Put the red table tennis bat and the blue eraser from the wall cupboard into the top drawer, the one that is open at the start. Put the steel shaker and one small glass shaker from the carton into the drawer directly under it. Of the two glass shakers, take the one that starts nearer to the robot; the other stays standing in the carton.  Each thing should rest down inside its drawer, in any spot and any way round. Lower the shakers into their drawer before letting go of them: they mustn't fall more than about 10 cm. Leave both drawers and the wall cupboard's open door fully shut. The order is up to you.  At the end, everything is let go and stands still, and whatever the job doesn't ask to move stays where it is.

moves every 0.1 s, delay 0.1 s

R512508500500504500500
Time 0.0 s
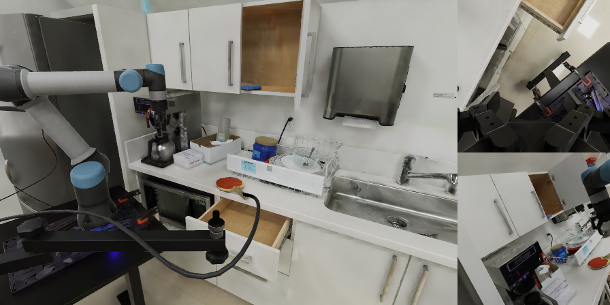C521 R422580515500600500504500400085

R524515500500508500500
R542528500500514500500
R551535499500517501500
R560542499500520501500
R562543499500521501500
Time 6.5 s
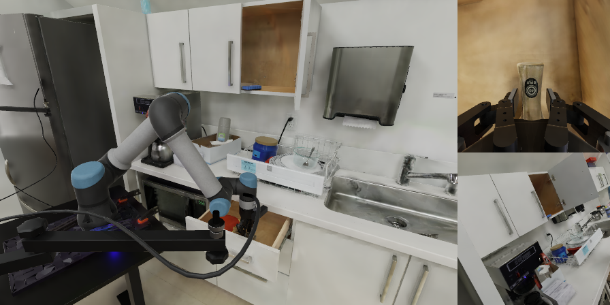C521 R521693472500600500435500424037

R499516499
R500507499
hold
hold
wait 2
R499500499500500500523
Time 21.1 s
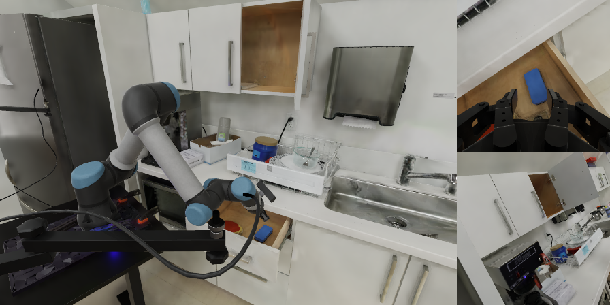C521 R535653460533576557545540420040

R491498451514521517500
R492498451514521516500
R493498450514521517500
R493499450515521517500
R493501450515520517500
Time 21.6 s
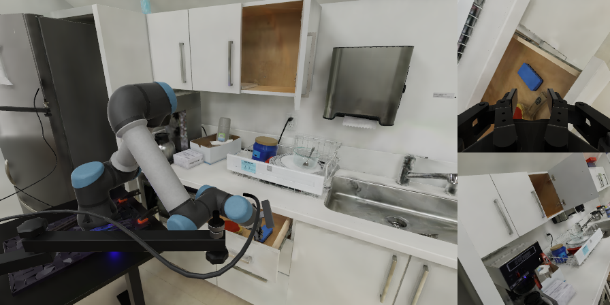C521 R530652437534570563504566425040

R492503451514521516500
R493521454513519515500
R494539458512518515500
R497562475508510509500
R498571490504505504500
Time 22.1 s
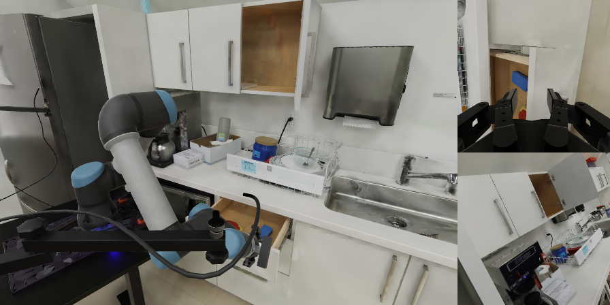C521 R527663418537565566469576443040

R500574502
R502570504
R507548514
R511528523
R511509522
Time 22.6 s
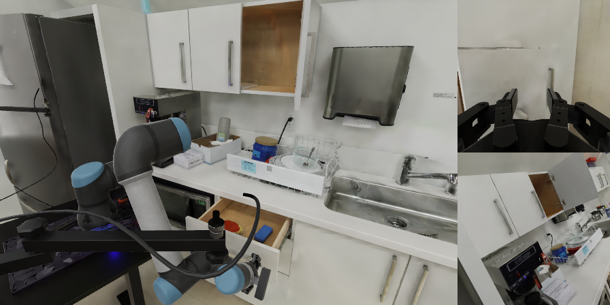C521 R529689422538564567468577444040

R508506516
R505504511
R504504511
R506504512
R507504515
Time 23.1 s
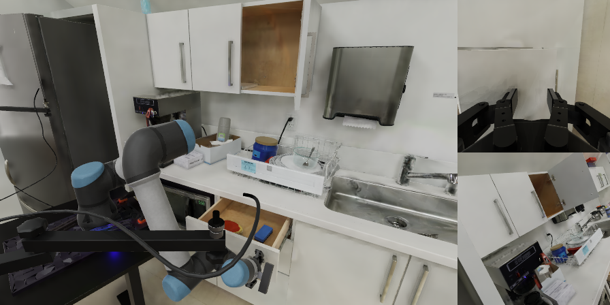C521 R532690427538564567468577444040

R510506521
R511507525
R514508531
R516508535
R518509539
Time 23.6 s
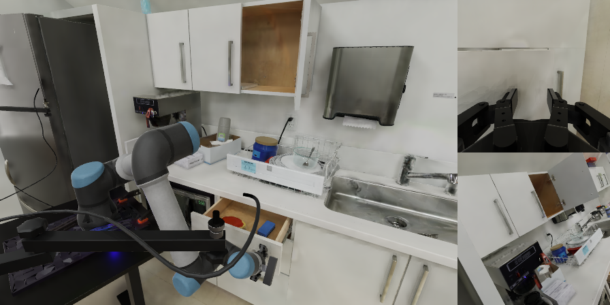C521 R538692438538564567468577444040

R518510540
R518510540
R518510540
R518510540
R518511540
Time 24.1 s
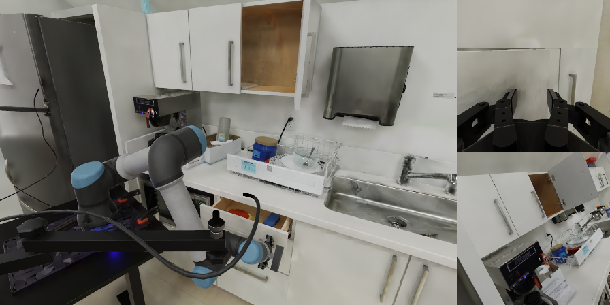C521 R548695455538564567468577444040

R518511539
R518511539
R517510539
R517510540
R515510536
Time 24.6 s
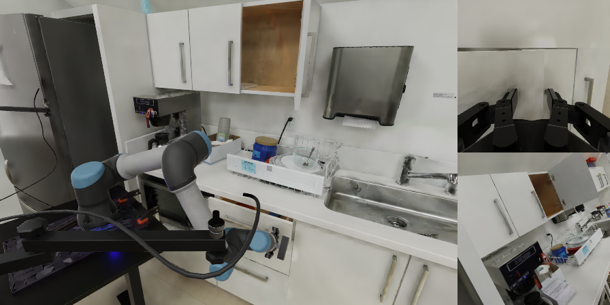C521 R558699471538564567469577444040

R514510532
R510506525
R508503521
R504501514
R503500511
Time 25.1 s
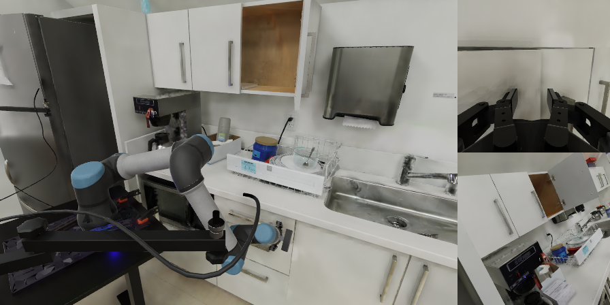C521 R563700482538564567468577444040

R502499507
R502499506
R502498506
R502497507
R501498505
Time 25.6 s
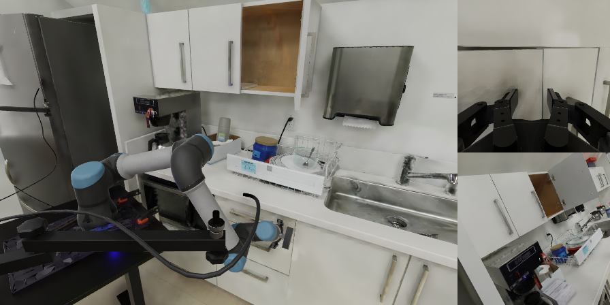C521 R564699484538564567468577444040

R501499503
R501499502
R501499502
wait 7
R494503490
R489506481
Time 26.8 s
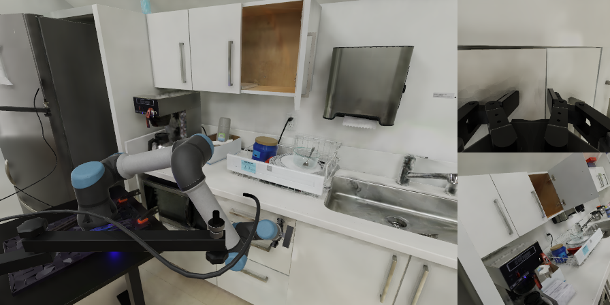C521 R564699484538564567468577444040

R478515474498500501500
R471522475497500502500
R462532493493500504500
R459537510491500504500
R459538524490500505500
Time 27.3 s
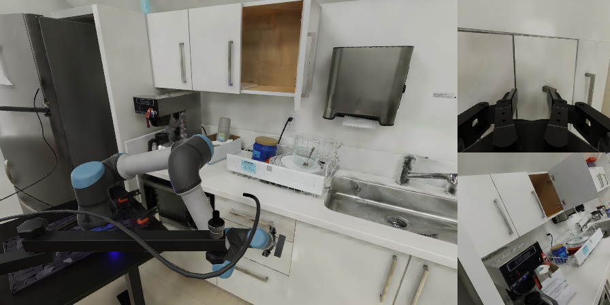C521 R551710480535570562466571439040

R461537524491500505500
R467532522492501505500
R471528517493501504500
R482517509496501503500
R490509503
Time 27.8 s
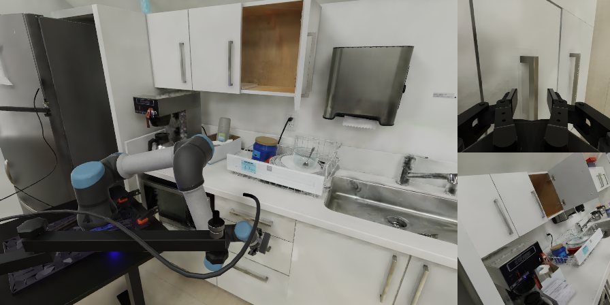C521 R538722490531579554462562431040

R496503499
R497503499
R497503498
R498502499
R499501499
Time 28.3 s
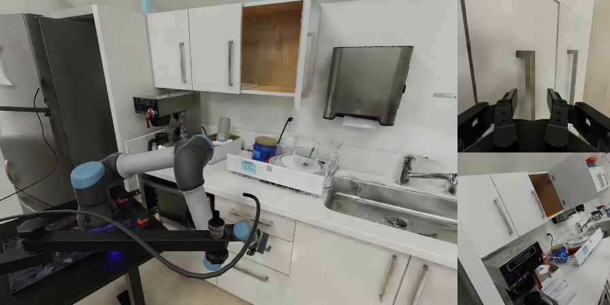C521 R537723490530579553461561431040

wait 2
R503509506
R506517512
R508522514
R507520512
R505517508
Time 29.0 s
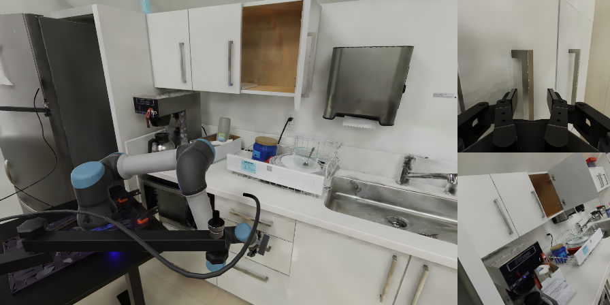C521 R539730494530579553461561431040

R503514506
R502507503
R502502502
R502499500
R502499500
